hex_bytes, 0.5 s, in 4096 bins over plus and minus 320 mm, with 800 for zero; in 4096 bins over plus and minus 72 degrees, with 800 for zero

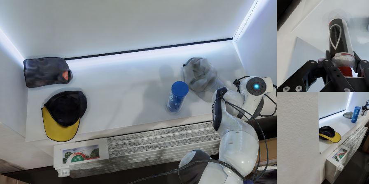R 541 1057 555, 31 86 40, -78 -1 62, 39. Camera 1154, 0 89 46, 100 0 0

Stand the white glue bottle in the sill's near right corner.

7FF8017FE7F87FF802405
